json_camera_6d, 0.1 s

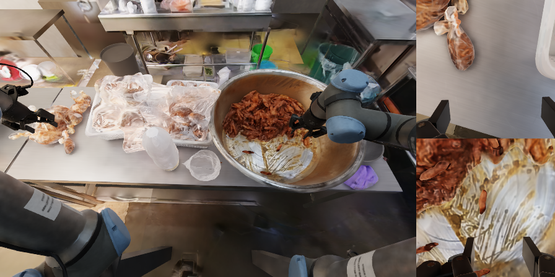R 395 -20 719, 4 43 90, 86 44 -25, 49. L -712 -44 726, 0 42 91, 95 -29 13, 87. Camera 825, -2 -51 -86
{"right": {"position": [0.395, -0.020, 0.719], "rotation": [0.509, -0.784, 0.355, 0.860, 0.445, -0.251], "gripper": 0.049}, "left": {"position": [-0.712, -0.044, 0.726], "rotation": [-0.317, -0.862, 0.396, 0.949, -0.288, 0.130], "gripper": 0.087}}

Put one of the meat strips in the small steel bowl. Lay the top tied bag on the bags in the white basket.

{"right": {"position": [0.387, -0.009, 0.785], "rotation": [0.578, -0.718, 0.387, 0.816, 0.498, -0.295], "gripper": 0.039}, "left": {"position": [-0.758, -0.033, 0.790], "rotation": [-0.372, -0.813, 0.448, 0.928, -0.333, 0.166], "gripper": 0.088}}
